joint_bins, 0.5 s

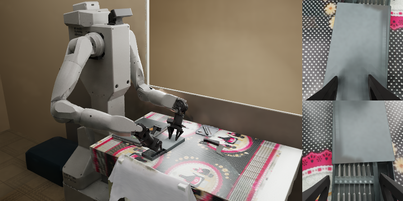R joints -17 -45 40 90 -5 -17 56, 516 -167 26, 9 64 -77, 99 -14 0, 69. L joints 14 9 -23 -85 -43 20 78, 547 -18 37, 5 -57 -82, -100 -1 -5, 41. Camera 1354 -1455 888, -53 78 -34, 83 56 0

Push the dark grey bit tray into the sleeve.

132 109 114 126 114 146 140 147 128 128 128 128 128 128 128 118
